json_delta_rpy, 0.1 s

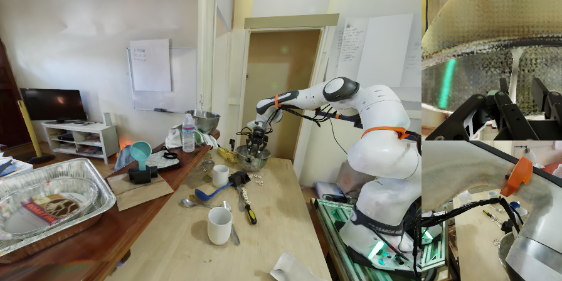R 426 -400 100, 11 70 -70, -99 16 0, 35. Camera 419 598 529, 26 -90 -34, -96 -29 4

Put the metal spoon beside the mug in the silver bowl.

{"arm": {"position": {"x": -0.1, "y": 0.1, "z": -0.4}}}
